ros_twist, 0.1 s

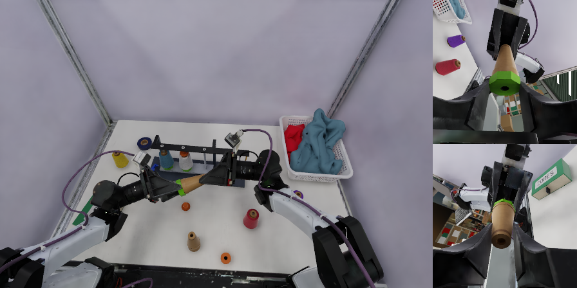R 253 -4 285, 1 100 7, 53 6 -85, 32. L 228 73 271, 37 -91 17, -30 5 95, 47. Camera -73 -54 849, 63 3 -77, 5 -100 0

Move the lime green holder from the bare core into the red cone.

right_twist: {linear: {x: -0.001, y: 0.003, z: 0.004}, angular: {x: 0.02, y: -0.07, z: 0.01}}
right_gripper: {position: 0.000}
left_twist: {linear: {x: -0.021, y: 0.060, z: -0.013}, angular: {x: 0.00, y: 0.00, z: 0.00}}
left_gripper: {position: 0.004}
